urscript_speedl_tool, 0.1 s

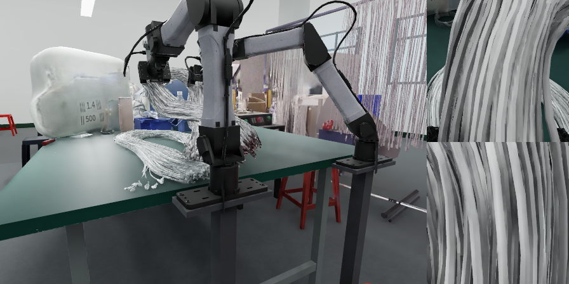R -65 -23 1036, -47 42 78, 88 12 47, 74. L -230 -34 950, -37 39 84, 91 -4 42, 56. Camera 229, 0 20 98, 100 0 0

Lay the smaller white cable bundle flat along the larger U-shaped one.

speedl(in_tool([-0.054, 0.001, 0.072, -0.06, -0.06, -0.02]), a=5) # right
rq_move(158) # right
speedl(in_tool([-0.053, -0.022, 0.071, 0.00, -0.09, -0.03]), a=5) # left
rq_move(209) # left
